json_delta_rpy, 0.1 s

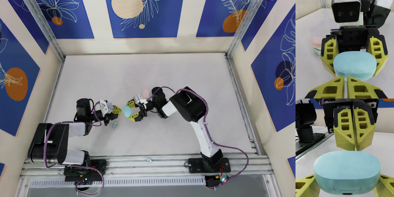R 261 97 85, -34 94 -4, 94 33 -2, 58. L 259 139 112, 35 -91 -24, -94 -35 -3, 0. Camera -179 -9 961, 52 0 -86, -2 -100 -1

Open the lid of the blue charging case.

{"right": {"grip": 0.19}, "left": {"position": {"x": -0.2, "y": 0.1, "z": 0.7}, "rotation": {"roll": 0.1, "pitch": -0.2, "yaw": 0.0}}}
